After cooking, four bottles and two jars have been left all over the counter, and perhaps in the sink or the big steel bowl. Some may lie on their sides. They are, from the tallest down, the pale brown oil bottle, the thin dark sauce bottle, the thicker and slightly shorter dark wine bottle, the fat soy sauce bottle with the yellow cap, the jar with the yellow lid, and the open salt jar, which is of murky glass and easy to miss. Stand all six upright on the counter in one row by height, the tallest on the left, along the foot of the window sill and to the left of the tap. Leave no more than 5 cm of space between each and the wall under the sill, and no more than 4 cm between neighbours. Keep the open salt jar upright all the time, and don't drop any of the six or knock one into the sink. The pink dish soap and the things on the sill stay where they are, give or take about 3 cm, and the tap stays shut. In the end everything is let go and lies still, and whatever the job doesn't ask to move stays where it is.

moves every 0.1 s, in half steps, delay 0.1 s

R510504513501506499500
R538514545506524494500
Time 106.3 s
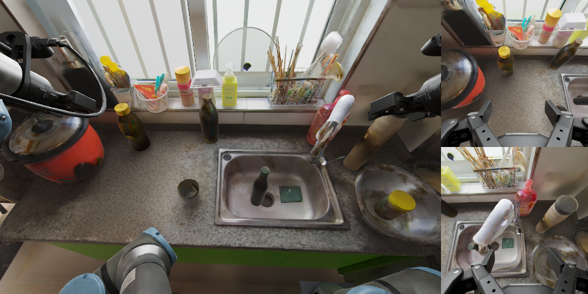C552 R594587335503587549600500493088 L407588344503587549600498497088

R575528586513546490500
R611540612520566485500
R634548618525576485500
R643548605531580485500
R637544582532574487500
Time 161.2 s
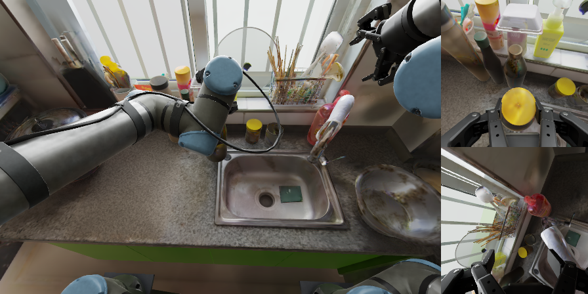C552 R581569365503578562531559425087 L490623376489582556598500520052

L506504497
L497504500
L497504500
L497504500
L497504500
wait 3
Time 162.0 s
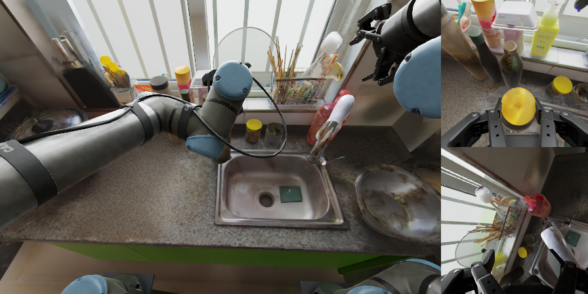C552 R581569365503578562531559425087 L492624375488582556598500521052

hold
L506500511500494500490
L521504539499484499490
L542510574499470499490
L560520596499460499490
L567530598500458500490
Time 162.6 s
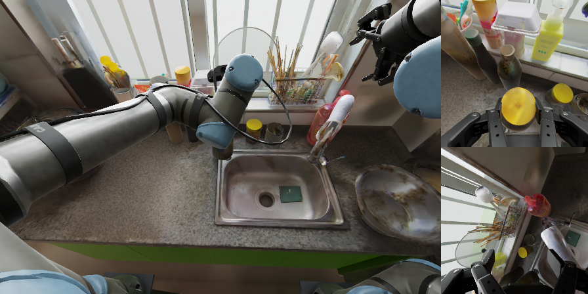C552 R581569365503578562531559425087 L497625384482583553595500532052

L562532585503464500490
L545526557504476501490
L522512526501488501490
L506502506
hold
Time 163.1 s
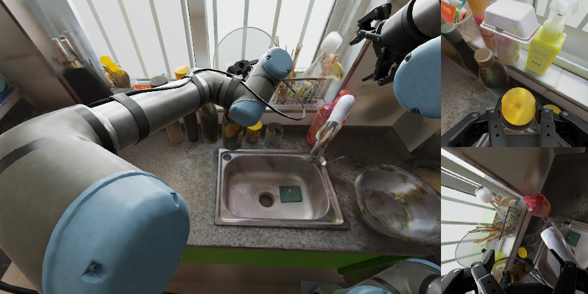C552 R581569365503578562531559425087 L506631398470582549586500552052

hold
hold
L500502511
L500508523
L498512531
L498514531
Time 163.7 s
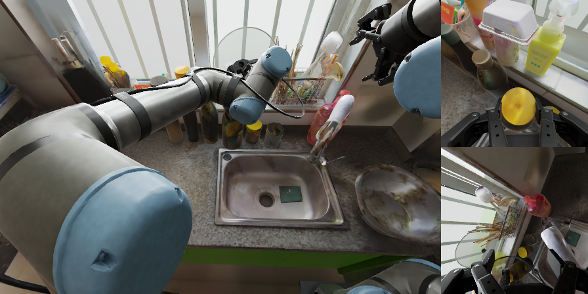C552 R581569365503578562531559425087 L506631400470582549586500552052

L498512528
L499514524
L499514521
L499512513
L500508506
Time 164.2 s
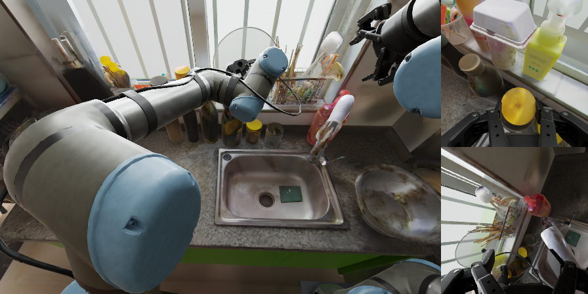C552 R581569365503578562531559425087 L506635405470582549586500552052

L500504500500500500518
L500506500500500500518
L500504500500500500518
L500504497500500500511
L501498490503502500500
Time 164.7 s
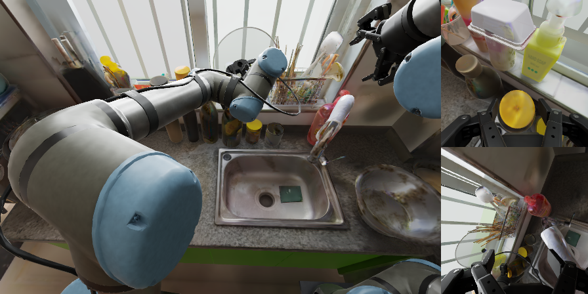C552 R581569365503578562531559425087 L506635406470582549586500552070

L503490486507504501500
L504474473517508503500
L505466466524512501500
L502450438533516501500
L500436422537520502500
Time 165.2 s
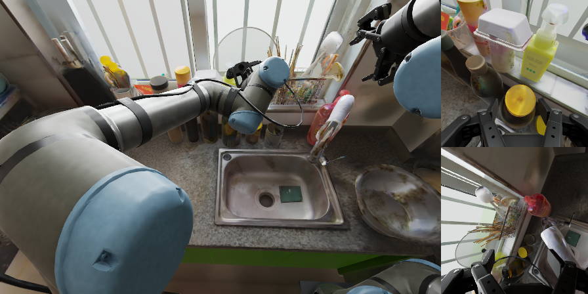C552 R581569365503578562531559425087 L507630401473575560588494547070

L497436414534516502519
L497444425528514502519
L498470456513506501517
L500488480504504501505
hold
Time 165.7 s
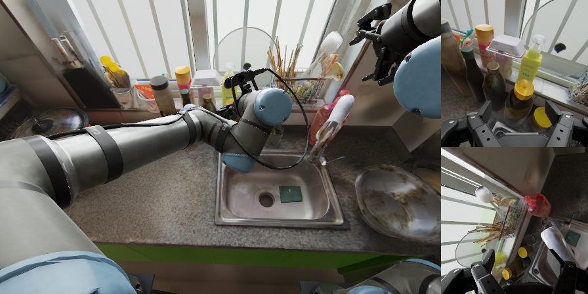C552 R581569365503578562531559425087 L506619387479561577592487536088

hold
hold
hold
hold
hold
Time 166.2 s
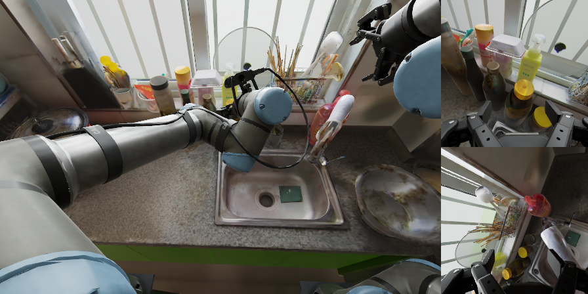C552 R581569365503578562531559425087 L506619387479561576593487536088

hold
hold
hold
hold
hold
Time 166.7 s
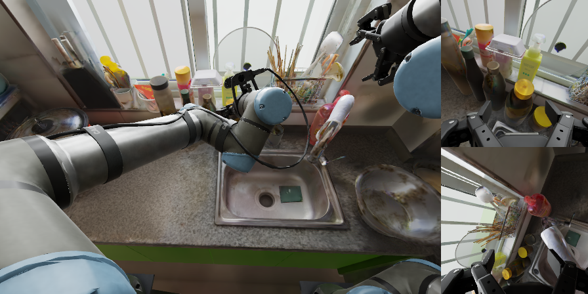C552 R581569365503578562531559425087 L506619387479561576593487536088

hold
hold
hold
hold
hold
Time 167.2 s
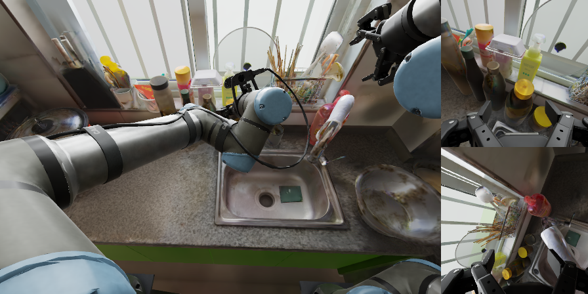C552 R581569365503578562531559425087 L506619387479561576593487536088

done
